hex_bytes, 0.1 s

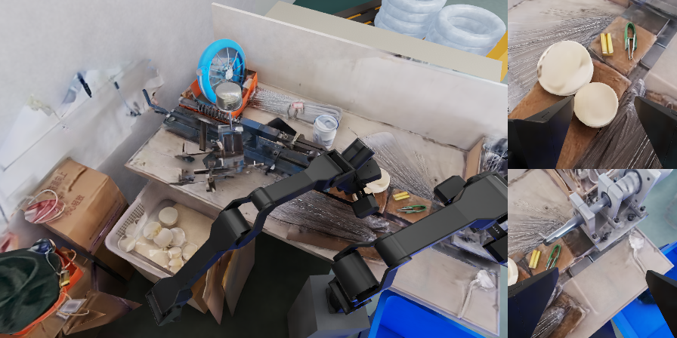R 502 638 288, 48 85 22, 42 -1 -91, 86. L 332 772 448, 68 72 14, 21 -1 -98, 62. Camera 891, 1 83 56, 100 -1 0

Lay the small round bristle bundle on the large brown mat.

8008008008008008000007F28CB75488F7C876C000
